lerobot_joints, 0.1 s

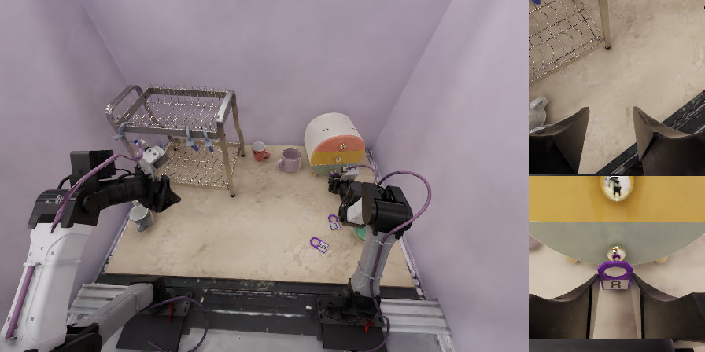R joints -9 124 46 72 -15 -1, 513 -338 55, 99 11 -11, 11 -99 0, 39. L joints 4 57 76 -62 31 25, 238 244 308, 66 -47 -58, -58 -81 1, 55. Camera -91 -47 801, 63 4 -78, 4 -100 -1
{"right_j1.pos": -8.8, "right_j2.pos": 124.4, "right_j3.pos": 46.3, "right_j4.pos": 72.2, "right_j5.pos": -15.1, "right_j6.pos": -1.3, "right_grip.pos": 44, "left_j1.pos": 3.8, "left_j2.pos": 56.6, "left_j3.pos": 76.5, "left_j4.pos": -62.1, "left_j5.pos": 31.3, "left_j6.pos": 24.7, "left_grip.pos": 62}

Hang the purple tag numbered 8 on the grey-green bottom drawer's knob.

{"right_j1.pos": -8.9, "right_j2.pos": 124.6, "right_j3.pos": 46.4, "right_j4.pos": 73.1, "right_j5.pos": -15.2, "right_j6.pos": -0.7, "right_grip.pos": 31, "left_j1.pos": 3.8, "left_j2.pos": 56.6, "left_j3.pos": 76.5, "left_j4.pos": -62.1, "left_j5.pos": 31.3, "left_j6.pos": 24.7, "left_grip.pos": 62}
